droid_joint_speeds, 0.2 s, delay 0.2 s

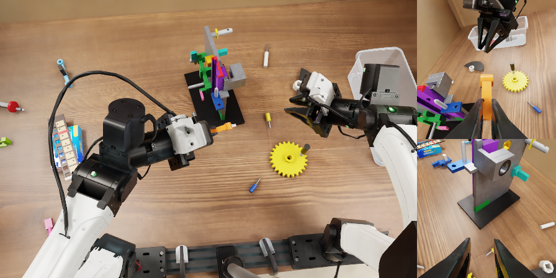R joints -10 71 49 -35 -51 -57, 299 -164 201, 47 71 -52, 86 -50 9, 24. L joints -25 54 44 -19 41 39, 220 28 271, 33 -87 -36, -93 -23 -30, 9. Camera -41 47 891, 37 -2 -93, -8 -100 -1

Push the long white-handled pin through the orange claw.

[0.15, 0.34, 0.20, 0.19, 0.41, 0.44, 0.74, 0.02, -0.38, -0.20, -0.01, -0.34, -0.28, 1.00]
